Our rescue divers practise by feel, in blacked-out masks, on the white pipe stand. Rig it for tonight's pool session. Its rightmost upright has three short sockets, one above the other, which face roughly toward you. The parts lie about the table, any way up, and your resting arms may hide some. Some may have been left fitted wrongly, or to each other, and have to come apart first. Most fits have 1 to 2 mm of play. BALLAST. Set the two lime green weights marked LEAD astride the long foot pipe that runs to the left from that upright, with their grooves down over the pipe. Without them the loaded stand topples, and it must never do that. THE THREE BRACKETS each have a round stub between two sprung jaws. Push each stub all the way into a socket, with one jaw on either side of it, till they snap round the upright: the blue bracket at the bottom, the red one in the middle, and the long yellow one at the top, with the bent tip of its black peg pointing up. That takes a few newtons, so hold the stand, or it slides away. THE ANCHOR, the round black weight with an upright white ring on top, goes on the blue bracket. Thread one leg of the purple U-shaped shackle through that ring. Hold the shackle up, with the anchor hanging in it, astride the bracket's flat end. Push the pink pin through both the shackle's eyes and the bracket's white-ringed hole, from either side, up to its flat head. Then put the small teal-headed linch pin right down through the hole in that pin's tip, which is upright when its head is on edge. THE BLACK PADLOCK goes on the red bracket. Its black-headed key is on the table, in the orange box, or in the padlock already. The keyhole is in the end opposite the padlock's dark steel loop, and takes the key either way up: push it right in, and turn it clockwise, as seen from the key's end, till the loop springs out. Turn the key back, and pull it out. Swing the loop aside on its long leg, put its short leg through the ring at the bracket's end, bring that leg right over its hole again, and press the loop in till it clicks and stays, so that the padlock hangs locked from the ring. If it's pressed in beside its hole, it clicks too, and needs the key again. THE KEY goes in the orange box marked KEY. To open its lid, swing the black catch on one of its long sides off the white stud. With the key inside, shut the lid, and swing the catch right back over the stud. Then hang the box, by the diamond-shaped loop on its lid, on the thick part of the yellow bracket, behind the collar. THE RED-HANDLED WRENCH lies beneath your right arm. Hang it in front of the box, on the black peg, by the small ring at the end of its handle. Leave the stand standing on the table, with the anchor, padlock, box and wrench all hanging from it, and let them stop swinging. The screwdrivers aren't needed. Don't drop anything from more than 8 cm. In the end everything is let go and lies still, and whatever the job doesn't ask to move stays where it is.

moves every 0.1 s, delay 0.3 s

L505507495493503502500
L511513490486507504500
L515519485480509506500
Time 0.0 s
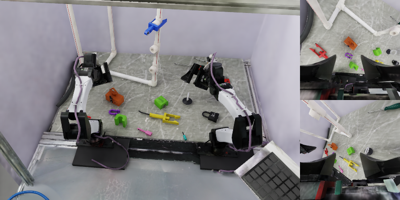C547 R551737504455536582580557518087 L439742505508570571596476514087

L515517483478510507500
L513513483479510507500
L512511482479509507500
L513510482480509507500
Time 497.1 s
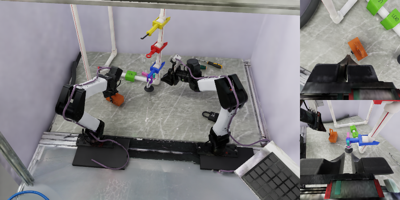C547 R518747520415519550550499586023 L441770511471572563590499543000

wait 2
L507499498
L511499495
L513500493
L510501492
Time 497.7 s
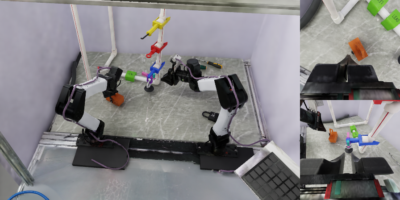C547 R518747520415519550550499586023 L441770511471572563590499543000

L506502492
L504502493
L504503493
L504504493
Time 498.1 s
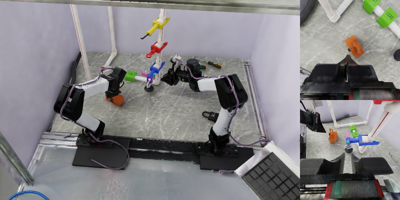C547 R518747520415519550550499586023 L446769509473571565591497541000

L503504494
L500505495498498501500
L498505496497498501500
L497505497497499502500
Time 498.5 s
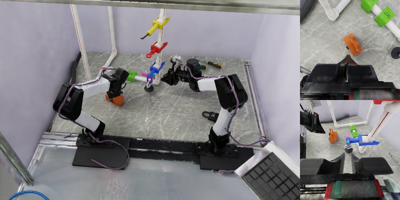C547 R518747520415519550550499586023 L449769508473571566591496541000

L497505498497499502500
L497505498498499502500
L497506498498499502500
L498505498
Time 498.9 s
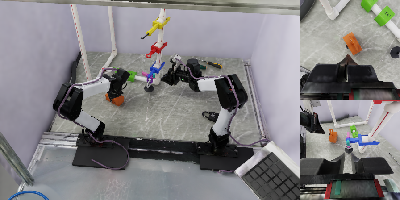C547 R518747520415519550550499586023 L449768508473571565591496542000

L498504498
L498503498
L499502499
hold
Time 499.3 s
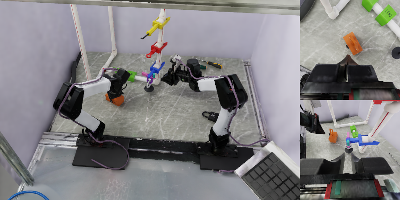C547 R518747520415519550550499586023 L449769507472571564590497543000

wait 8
L500511502
L501521506
L501526510
L502525514
L500513517502501498500
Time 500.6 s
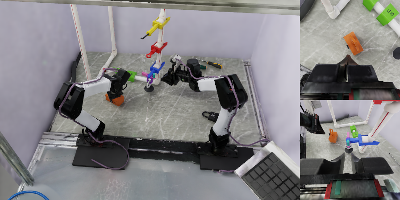C547 R518747520415519550550499586023 L448772507471572563590499543000

L497505517503501497500
L495500516503502497500
L495499513502503498500
L495500510500504498500
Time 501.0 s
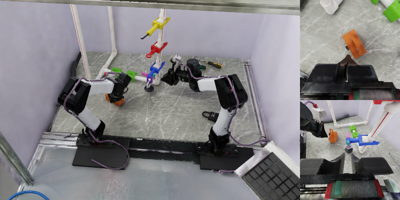C547 R518747520415519550550499586023 L447778510469572562590500545000

L495499509500504498500
L496500508500504498500
L497500508500503498500
L497500508500503498500
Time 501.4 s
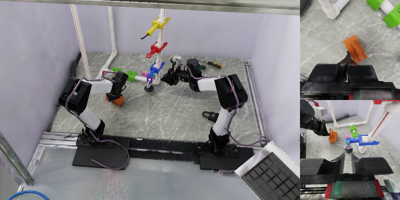C547 R518747520415519550550499586023 L445778513469571563589500545000

L497500507500503498500
L498500506500503498500
L500500505500503498500
L502501504501503498500
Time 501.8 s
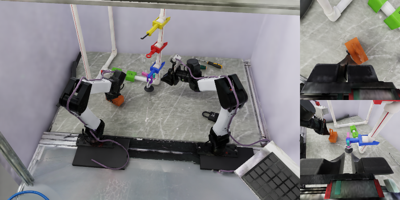C547 R518747520415519550550499586023 L443778514469571563589500545000

L502501504501503498500
L502500504501503498500
L502500503500502498500
L501500503
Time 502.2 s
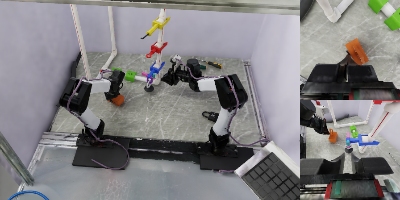C547 R518747520415519550550499586023 L442778514469571563590500544000

L502500502
L502500502
L502499501
L502499501
